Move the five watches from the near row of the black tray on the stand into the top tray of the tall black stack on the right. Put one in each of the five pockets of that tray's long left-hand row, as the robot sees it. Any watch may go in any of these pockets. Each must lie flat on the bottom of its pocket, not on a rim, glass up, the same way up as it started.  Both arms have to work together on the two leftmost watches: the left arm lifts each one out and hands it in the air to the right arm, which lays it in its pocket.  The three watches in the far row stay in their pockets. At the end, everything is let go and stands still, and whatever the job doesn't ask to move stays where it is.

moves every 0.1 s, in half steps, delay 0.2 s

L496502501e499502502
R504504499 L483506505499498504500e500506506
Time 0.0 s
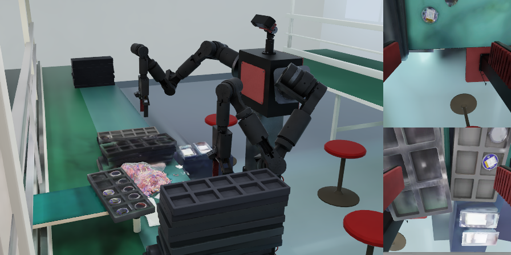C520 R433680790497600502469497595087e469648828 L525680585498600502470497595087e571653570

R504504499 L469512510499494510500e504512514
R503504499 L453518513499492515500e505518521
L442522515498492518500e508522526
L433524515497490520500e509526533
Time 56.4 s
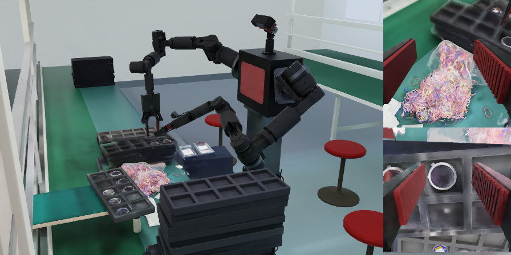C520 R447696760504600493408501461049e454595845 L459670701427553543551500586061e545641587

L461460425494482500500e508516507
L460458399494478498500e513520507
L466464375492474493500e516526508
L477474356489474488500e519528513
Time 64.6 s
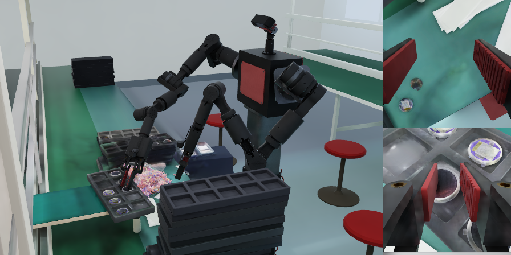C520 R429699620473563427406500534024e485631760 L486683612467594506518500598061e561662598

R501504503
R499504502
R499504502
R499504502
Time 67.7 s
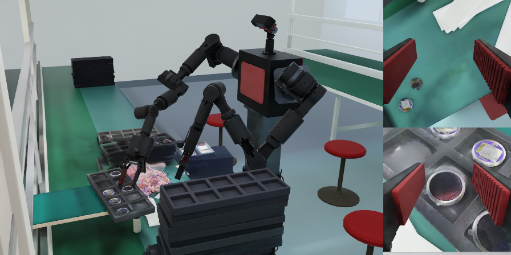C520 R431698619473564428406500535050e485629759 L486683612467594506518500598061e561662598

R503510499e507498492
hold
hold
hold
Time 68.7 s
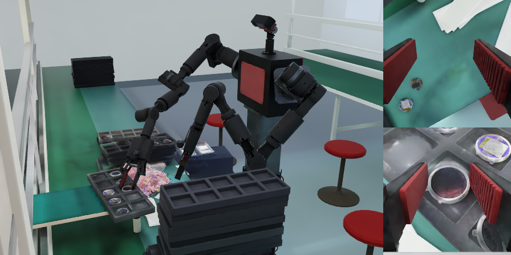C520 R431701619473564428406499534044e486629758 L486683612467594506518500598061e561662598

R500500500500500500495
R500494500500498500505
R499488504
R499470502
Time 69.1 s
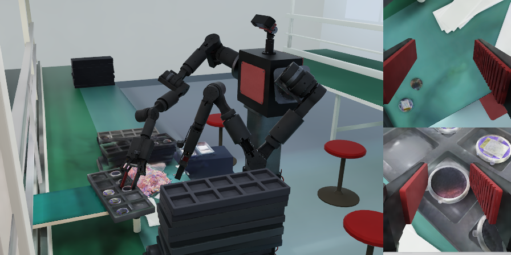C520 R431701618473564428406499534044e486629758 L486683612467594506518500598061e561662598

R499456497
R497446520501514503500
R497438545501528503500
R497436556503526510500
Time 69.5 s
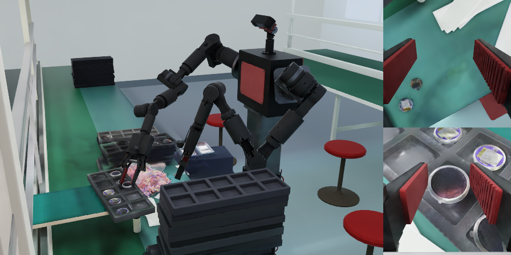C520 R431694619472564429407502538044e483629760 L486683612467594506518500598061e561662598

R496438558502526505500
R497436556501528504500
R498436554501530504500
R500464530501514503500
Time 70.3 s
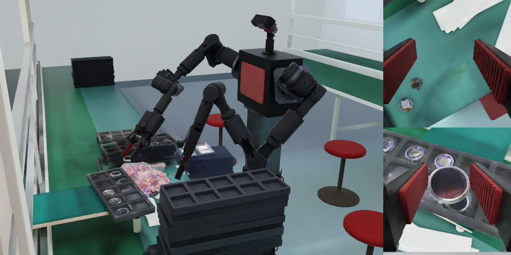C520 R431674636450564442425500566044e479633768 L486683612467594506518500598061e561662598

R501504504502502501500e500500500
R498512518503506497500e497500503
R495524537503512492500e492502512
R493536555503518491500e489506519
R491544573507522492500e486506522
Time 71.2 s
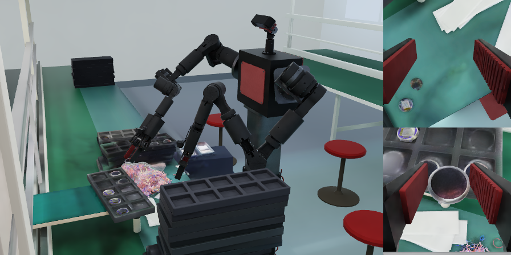C520 R428686655445572457442504582044e475634773 L486683612467594506518500598061e561662598

R491552643508542494500e478506543
R492546654507544498500e478504545
R494540661508546501500e479504546
R496532662509546503500e483502543
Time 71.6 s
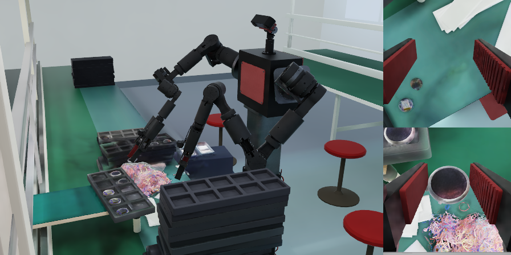C520 R427697684439577480472503596044e471635782 L486683612467594506518500598061e561662598

R498522661508544507500e483500543
R499514657507542511500e483500543
R503506647504540512500e485500541
R505498635504536512500e487498538
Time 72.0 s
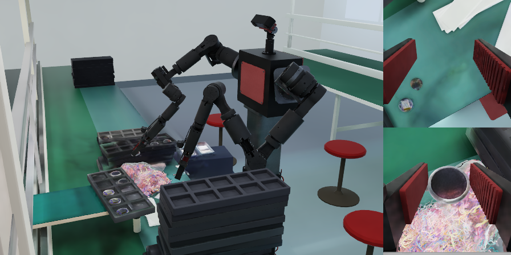C520 R426703718434575505507499600044e467635790 L486683612467594506518500598061e561662598

R505492623505532515500e489498532
R505490606504526514500e492498529
R507492583503520510500e493498525
R504492561502514507500e494498517
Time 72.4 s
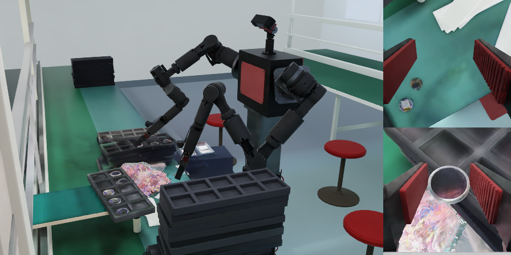C520 R428702746431568525534500594044e465635798 L486683612467594506518500598061e561662598

R502494535502508505500e497498509
R500498513e499500502
hold
hold
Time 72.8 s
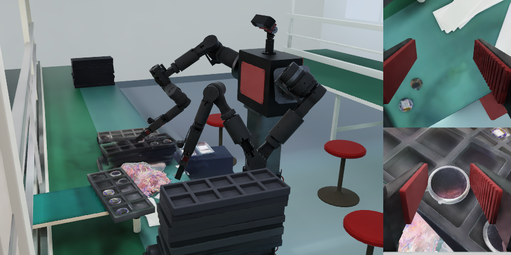C520 R428701756430564532542501591044e464635801 L486683612467594506518500598061e561662598

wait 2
R501512503e503506503
R503534503e508514507
R504538506e508516507
R503520503e504508506
R502504501
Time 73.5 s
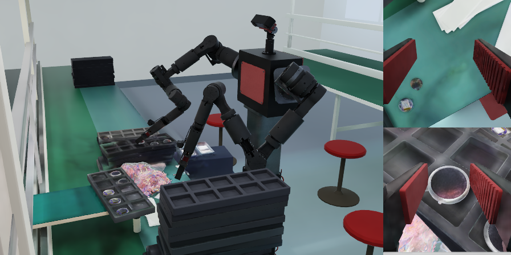C520 R428705757430564533543500590044e465636801 L486683612467594506518500598061e561662598

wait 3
R498502499
R498504499
R500506500
R499506497
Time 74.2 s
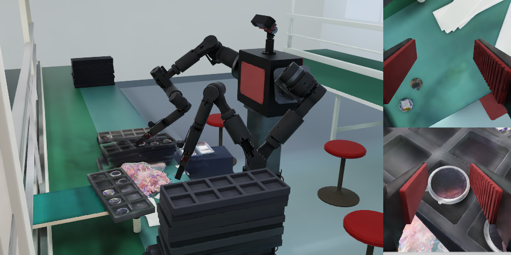C520 R429706757430564533542500591044e465637802 L486683612467594506518500598061e561662598

R499504497
R500504500
R500504500
R500506500
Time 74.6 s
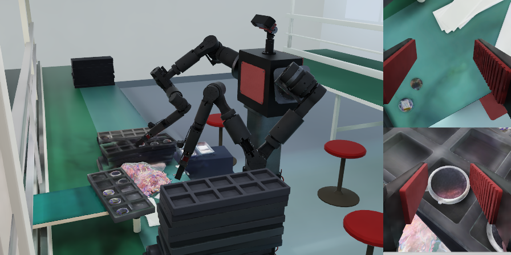C520 R429707757430564533543500590044e466638801 L486683612467594506518500598061e561662598

R500506500
R500506500
R500506500
R499504502
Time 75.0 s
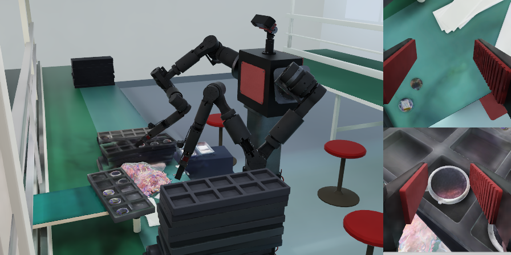C520 R429708757430564533543500590044e466638801 L486683612467594506518500598061e561662598

R499504502
R500504500
R500506500
R500506500
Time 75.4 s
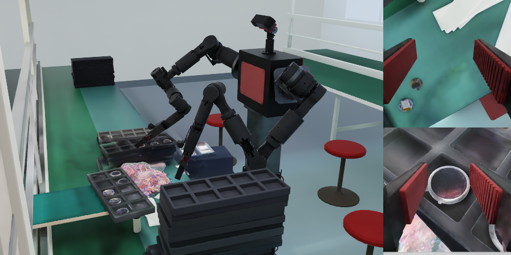C520 R429709757430564533543500590044e466638801 L486683612467594506518500598061e561662598

R500504500
R500504500
R498504499
hold
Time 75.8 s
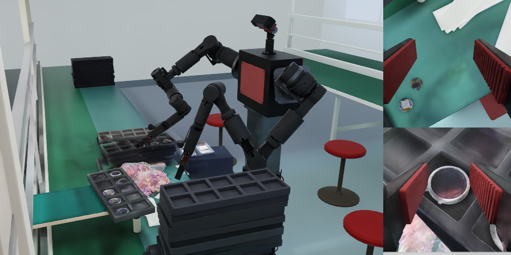C520 R429710757430564533543500590044e466639801 L486683612467594506518500598061e561662598

hold
hold
hold
R500502500500500500514
hold
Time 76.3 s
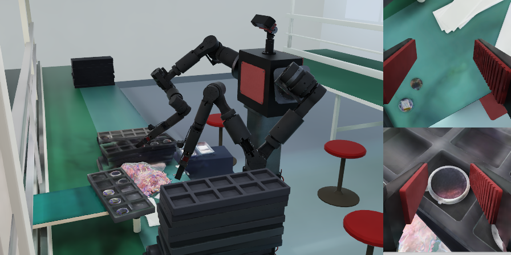C520 R428710757430564533543500590044e466639801 L486683612467594506518500598061e561662598

R500500500500500500496
R500500500500500500493
R500500500500500500495
hold
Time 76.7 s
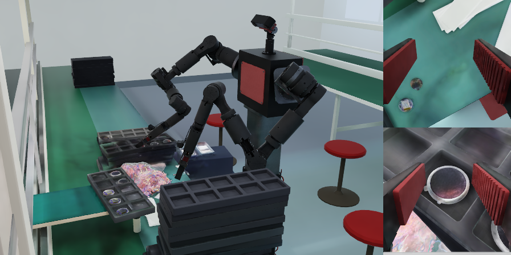C520 R428711757430564533543500590047e466639801 L486683612467594506518500598061e561662598

hold
hold
R500500500500500500505
R500500500500500500505
hold
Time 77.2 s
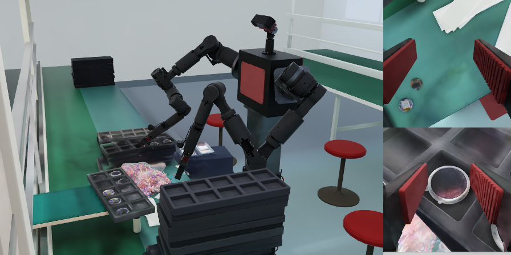C520 R428711757430564533543500590045e466639801 L486683612467594506518500598061e561662598

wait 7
R500490500e497496503
R498470499e490488503
R499466497e489486500
R498480499e493490502
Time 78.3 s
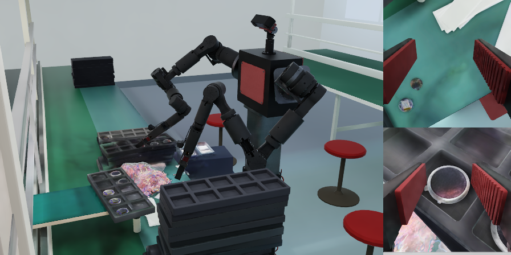C520 R429710757430564533543500591048e466639801 L486683612467594506518500598061e561662598

R500496500
hold
hold
hold
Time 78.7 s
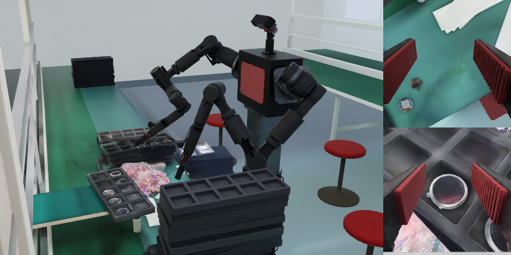C520 R428706757430564533543500591048e465637801 L486683612467594506518500598061e561662598

R500474500500500500514
R500448500500500500514
R496438475498486499509
R494440451500472500500
R494438445500468500500
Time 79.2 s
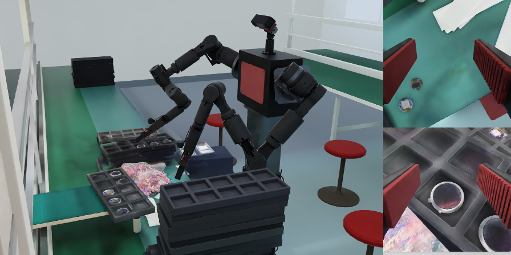C520 R429700757430564532541499591061e463634801 L486683612467594506518500598061e561662598

R495438443499468497500
R495458466498482499489
R497476490499496502489
R500490500500500500493e492482497
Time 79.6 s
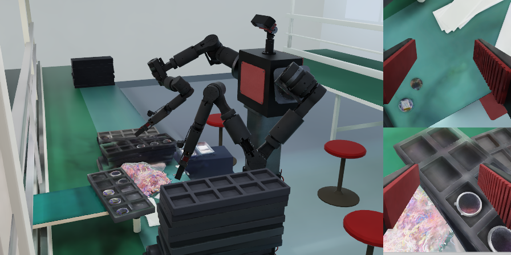C520 R428688746426565516521499598060e459626802 L486683612467594506518500598061e561662598

Re494484498
hold
hold
hold
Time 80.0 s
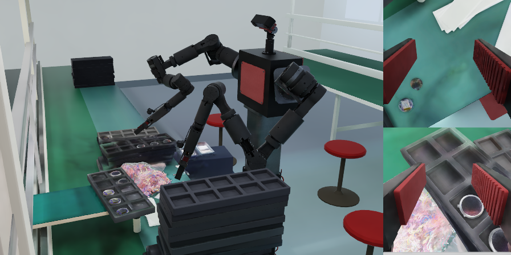C520 R428686745426565515520499598049e458623801 L486683612467594506518500598061e561662598

hold
R499500497e500500500
R500502489501496498500e501502498
R501506479502494494500e502504494
R501510468503492492500e503506491
R501512456503488491500e507508487
R502514448503486491500e508510484
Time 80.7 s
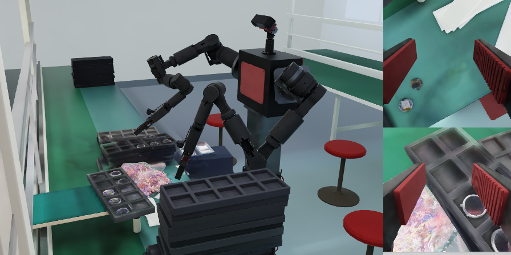C520 R428686743426566513516498599049e458624801 L486683612467594506518500598061e561662598

R502514439502484488500e509510482
R503514431503480486500e511512481
R501514424503478486500e512514477
R503514418503476486500e513514475
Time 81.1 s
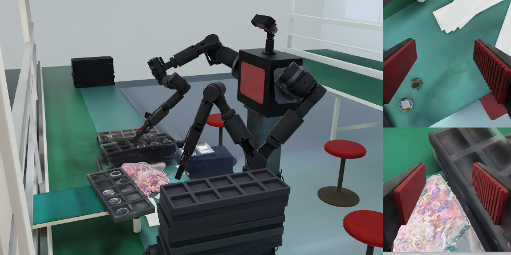C520 R428689731431572507503493600049e459625797 L486683612467594506518500598061e561662598

R506514413502476484500e516516474
R503512408501474485500e516516472
R502510405499472485500e518516473
R504508404498468487500e518516473
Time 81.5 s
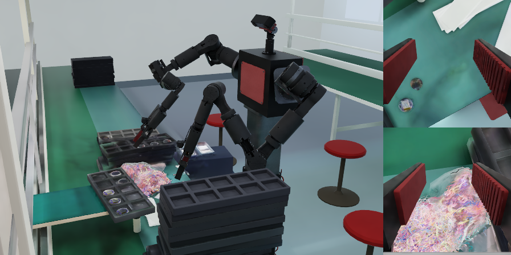C520 R428691713438579496482491598049e462628792 L486683612467594506518500598061e561662598

R503504403498468489500e518514473
R503504403496468488500e521514469
R503502403493468489500e521516469
R499498408492470493500e523514470
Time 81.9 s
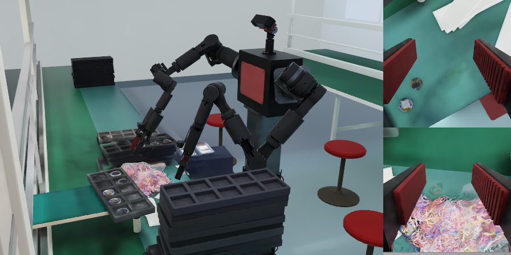C520 R428693692449584482457493590049e466631786 L486683612467594506518500598061e561662598

R498498410493470495500e524512468
R497498412493470495500e524512468
R497496418491470497500e523512472
R493496423488472498500e524512475
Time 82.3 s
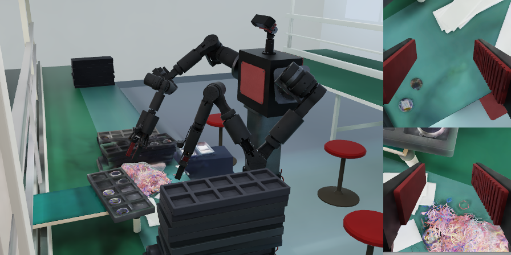C520 R428692673459585467436498577049e471634780 L486683612467594506518500598061e561662598

R491498429490476499500e524510475
R492498433489478500500e522508474
R492498440489478502500e523508478
R492502446490480505500e522508480
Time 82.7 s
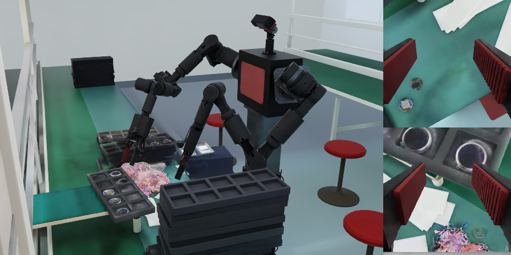C520 R426691657467582453420503560049e475636775 L486683612467594506518500598061e561662598

R491504452490482505500e522508480
R492504457490484505500e520506480
R492506463492488504500e519504481
R494508470494488504500e517502483
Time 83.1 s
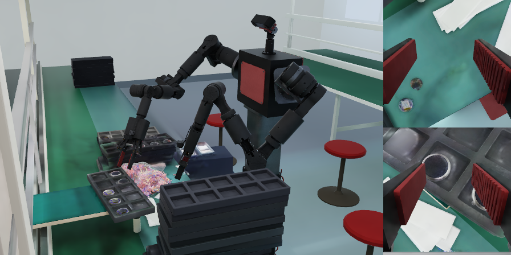C520 R424691645472577442411502546049e480638770 L486683612467594506518500598061e561662598

R492508474494490504500e515504486
R493508478494492504500e512504489
R496508482494494504500e512504491
R498508487497496503500e509504493
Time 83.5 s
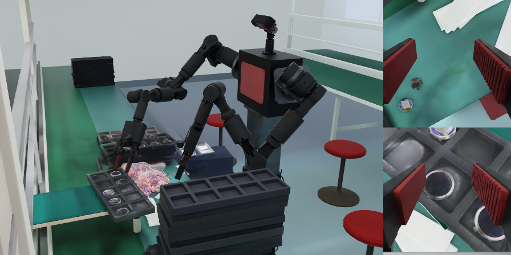C520 R422692639474573437407500538049e483638767 L486683612467594506518500598061e561662598

R499506491e506500494
R499502496498498499500e503500497
Re502502501
hold
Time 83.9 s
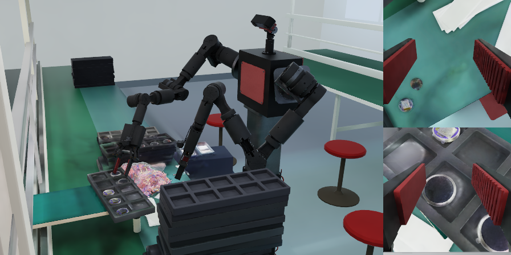C520 R422694636475571434406499535049e485639766 L486683612467594506518500598061e561662598

hold
hold
hold
R500502500500500500475
R500502500500500500475
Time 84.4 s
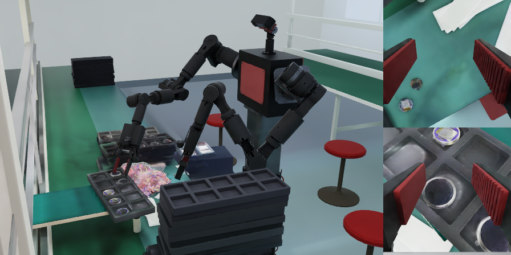C520 R421693636475571434406500535049e485639766 L486683612467594506518500598061e561662598

R500500500500500500484
hold
hold
hold
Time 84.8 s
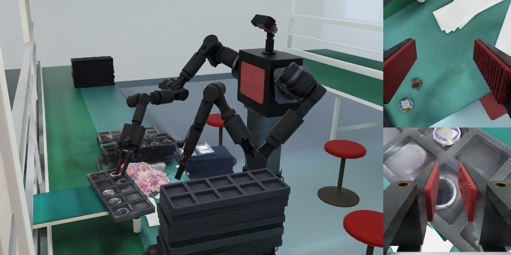C520 R422693636475571434406500535021e485639766 L486683612467594506518500598061e561662598

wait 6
R507516498e506506500
R518542496e515516501
R523550495e516518502
R513528498e510510501
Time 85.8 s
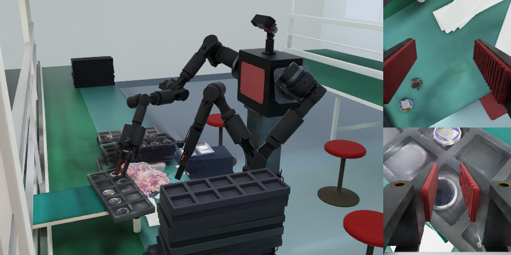C520 R422696635475570433406500535023e486640766 L486683612467594506518500598061e561662598

R504506499
hold
hold
hold
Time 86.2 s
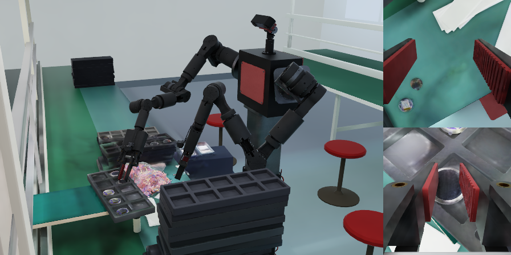C520 R424699635475570433406500535023e487641766 L486683612467594506518500598061e561662598

R492502504e497498501
R477504511e490496503
R474506512e490494505
R485504507e495498502
R494504504
hold
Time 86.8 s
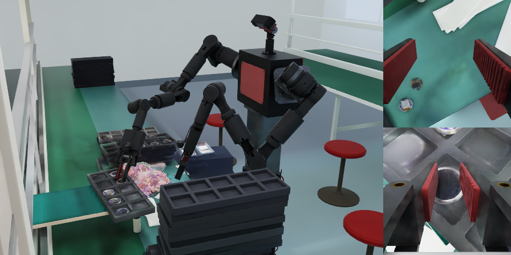C520 R421699636475570433406500535023e486640766 L486683612467594506518500598061e561662598

R499502502
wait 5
R504490499
R507478498
R506484496499500502527
R502492494499500502527
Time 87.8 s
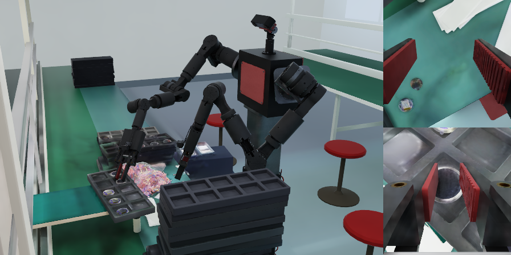C520 R421699636475570433406500535023e486640766 L486683612467594506518500598061e561662598

R502496494500500500518
R502496494
R501496496
R498494499
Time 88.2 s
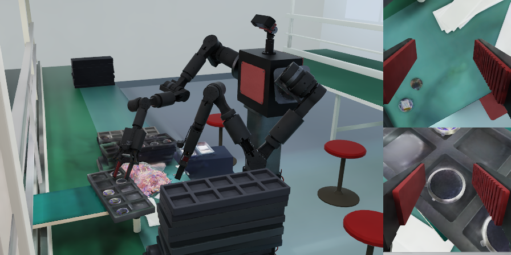C520 R422698636475571434406500535050e486640766 L486683612467594506518500598061e561662598

R496490501
R496492501
R500496500
R501498498
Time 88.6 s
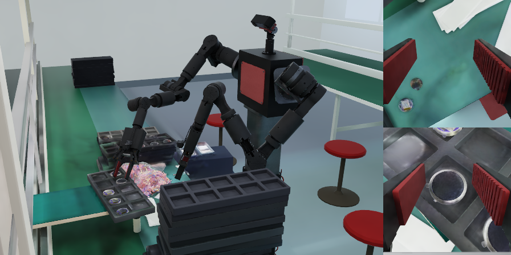C520 R422698636475571434406500535050e486640765 L486683612467594506518500598061e561662598

hold
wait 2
R503510499e503502499
R502532501e506506500
R504538501e506506500
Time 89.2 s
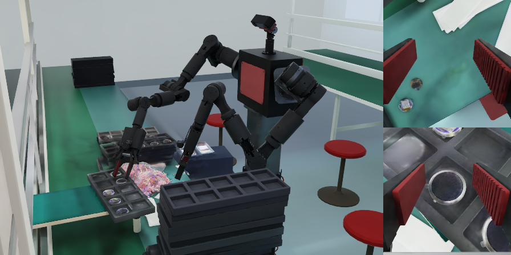C520 R422697636475571434406500535050e486640765 L486683612467594506518500598061e561662598

R504522501e504504499
R502504501
hold
hold
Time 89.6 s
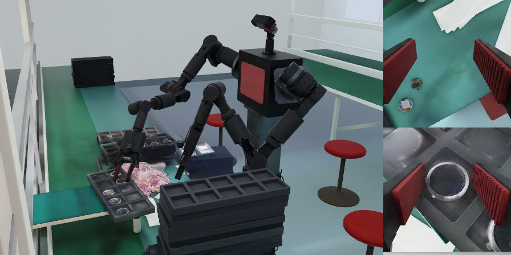C520 R422702636475570434406500535050e487641766 L486683612467594506518500598061e561662598

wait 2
R500500500500500500488
R500500500500500500488
R500502500500500500493
R500500500500500500494
R500500500500500500494
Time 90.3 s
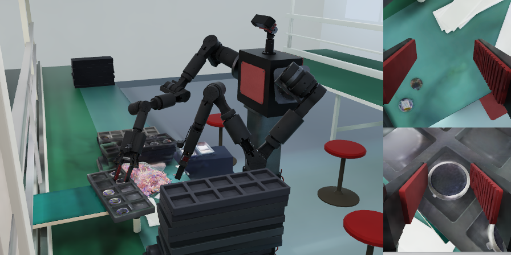C520 R422702636475570433406500535044e487641766 L486683612467594506518500598061e561662598

R500500500500500500494
R496490501500500500504
R493478502
R498470499
R503464497
R502450520500486500500
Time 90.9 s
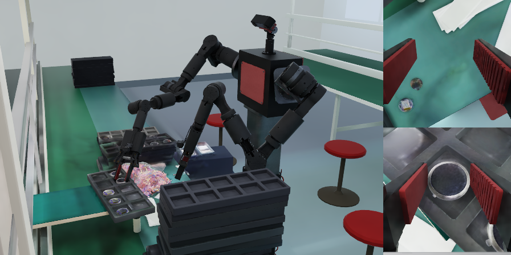C520 R422701636475571434406500535044e486641766 L486683612467594506518500598061e561662598

R498440546500472500500
R491436556500470500500
R491436556500470500500
R491436556498470499500
